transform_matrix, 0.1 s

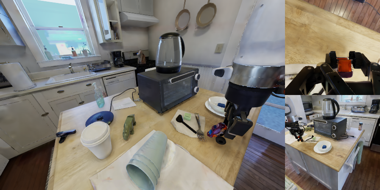R 375 64 85, -2 -1 -100, -32 95 0, 53. Camera 381 411 351, 71 -53 -47, -63 -77 -7
matrix: -0.948 -0.317 -0.024 0.375 -0.317 0.949 -0.010 0.064 0.025 -0.002 -1.000 0.085; gripper: 0.053

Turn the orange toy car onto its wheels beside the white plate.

matrix: -0.943 -0.332 -0.001 0.384 -0.332 0.943 0.003 0.024 0.000 0.003 -1.000 0.132; gripper: 0.014
